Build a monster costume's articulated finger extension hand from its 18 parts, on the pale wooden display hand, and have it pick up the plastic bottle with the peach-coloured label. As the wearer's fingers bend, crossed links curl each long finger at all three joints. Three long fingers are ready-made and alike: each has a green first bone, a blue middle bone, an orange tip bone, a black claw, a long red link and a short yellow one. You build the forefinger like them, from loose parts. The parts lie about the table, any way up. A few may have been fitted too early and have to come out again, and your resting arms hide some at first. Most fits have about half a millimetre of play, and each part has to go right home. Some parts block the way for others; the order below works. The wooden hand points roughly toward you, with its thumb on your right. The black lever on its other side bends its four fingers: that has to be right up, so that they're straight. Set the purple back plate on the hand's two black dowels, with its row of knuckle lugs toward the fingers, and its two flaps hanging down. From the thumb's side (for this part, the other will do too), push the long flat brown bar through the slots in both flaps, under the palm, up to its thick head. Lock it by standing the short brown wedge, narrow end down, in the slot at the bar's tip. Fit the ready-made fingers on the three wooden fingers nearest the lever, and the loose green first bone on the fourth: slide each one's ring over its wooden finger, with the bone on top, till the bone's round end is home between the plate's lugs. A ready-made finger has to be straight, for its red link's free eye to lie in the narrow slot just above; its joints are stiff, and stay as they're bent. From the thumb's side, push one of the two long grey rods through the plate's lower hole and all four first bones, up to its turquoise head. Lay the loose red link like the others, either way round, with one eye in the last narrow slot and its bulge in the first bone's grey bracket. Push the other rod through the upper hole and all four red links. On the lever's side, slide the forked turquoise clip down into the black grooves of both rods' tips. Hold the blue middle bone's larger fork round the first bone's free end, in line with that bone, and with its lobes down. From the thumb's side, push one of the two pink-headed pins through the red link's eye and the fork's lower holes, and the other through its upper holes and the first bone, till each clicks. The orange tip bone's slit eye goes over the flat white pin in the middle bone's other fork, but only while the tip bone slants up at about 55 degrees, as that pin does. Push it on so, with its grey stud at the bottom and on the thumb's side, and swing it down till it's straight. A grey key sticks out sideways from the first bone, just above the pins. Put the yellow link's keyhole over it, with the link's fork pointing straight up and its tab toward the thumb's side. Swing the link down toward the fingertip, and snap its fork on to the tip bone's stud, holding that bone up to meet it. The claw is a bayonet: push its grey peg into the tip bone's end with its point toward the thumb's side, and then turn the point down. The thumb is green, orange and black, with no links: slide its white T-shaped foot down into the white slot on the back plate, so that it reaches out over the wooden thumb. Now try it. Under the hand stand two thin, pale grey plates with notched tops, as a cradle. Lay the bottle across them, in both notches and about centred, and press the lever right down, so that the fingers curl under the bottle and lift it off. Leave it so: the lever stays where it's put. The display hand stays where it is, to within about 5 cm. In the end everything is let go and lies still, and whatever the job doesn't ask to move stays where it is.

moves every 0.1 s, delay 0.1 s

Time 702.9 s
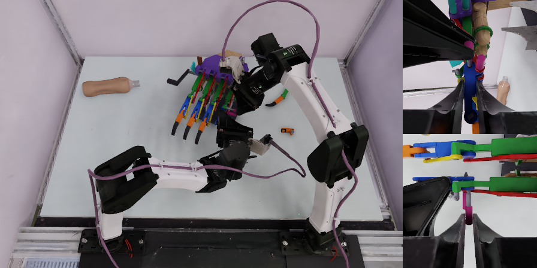C559 R519686378442581505537521590009 L511687376513503599499600497014

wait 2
R500500500
R498500501
R497499501
R496499502
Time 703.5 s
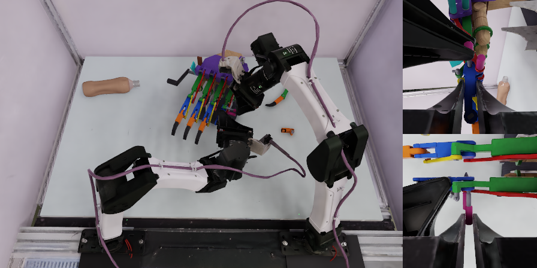C559 R519686378442581505538521590009 L511687376513503599499600497014

R496499502
R498499501
hold
hold
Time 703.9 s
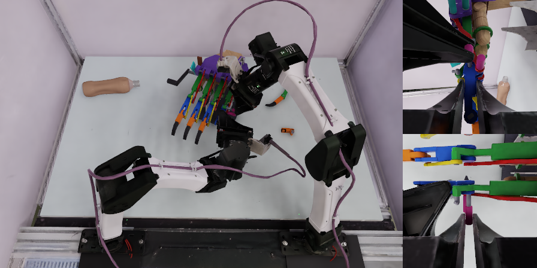C559 R518686379442582505538521590009 L511687376513503599499600497014

hold
R499499501
R498499501
R497499502
R496499502
R495499502
R494499503
R494499503
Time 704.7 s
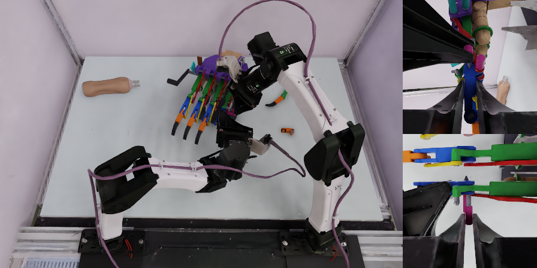C559 R517686379443582505538521590009 L510687376512503599499600497014

R493499503
R494499503
R494499503
R494499503
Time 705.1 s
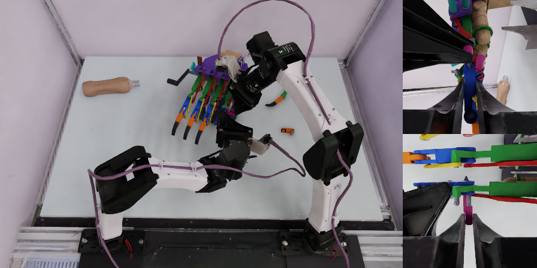C559 R517686379444583505539521590009 L510687376512503599499600497014

R494499503
R494499503501499503492
R494499503
R494500503
R494499503
R494499503
R494499503
R495499503
R495499503
R496499502 L501500500500500500507
R497499502
R497499502 L500500500500500500514
R497499502 L500499500
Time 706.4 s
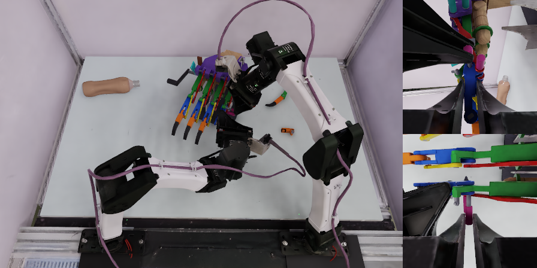C559 R517686379443582505539522590009 L510687376512503599499600497015

R498499501
R503499498 L500499500500500500491
R505500497 L500499500500500500491
R505500497 L500499500500500500493
